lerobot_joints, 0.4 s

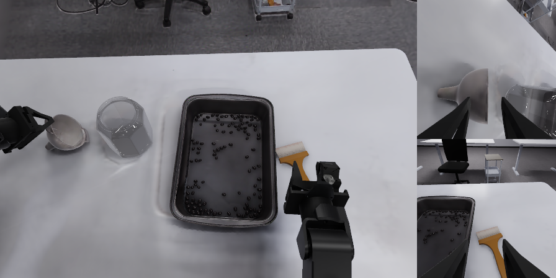R joints 2 6 -1 -113 -6 -1 42, 445 -227 164, 94 1 -34, 1 -100 1, 43. L joints 26 -32 -6 78 61 25 -61, 543 384 112, 62 -23 -75, 34 -78 52, 39. Camera 212 -64 720, 46 6 -89, 7 -100 -3
{"right_j1.pos": 1.6, "right_j2.pos": 6.0, "right_j3.pos": -0.9, "right_j4.pos": -113.4, "right_j5.pos": -5.7, "right_j6.pos": -1.0, "right_j7.pos": 41.6, "right_grip.pos": 43, "left_j1.pos": 25.6, "left_j2.pos": -32.1, "left_j3.pos": -6.1, "left_j4.pos": 77.6, "left_j5.pos": 61.5, "left_j6.pos": 24.5, "left_j7.pos": -60.8, "left_grip.pos": 39}

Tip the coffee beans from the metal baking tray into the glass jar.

{"right_j1.pos": 1.6, "right_j2.pos": 6.0, "right_j3.pos": -0.9, "right_j4.pos": -113.4, "right_j5.pos": -5.7, "right_j6.pos": -1.0, "right_j7.pos": 41.6, "right_grip.pos": 42, "left_j1.pos": 20.7, "left_j2.pos": -35.0, "left_j3.pos": -4.1, "left_j4.pos": 91.1, "left_j5.pos": 61.0, "left_j6.pos": 30.9, "left_j7.pos": -65.6, "left_grip.pos": 40}
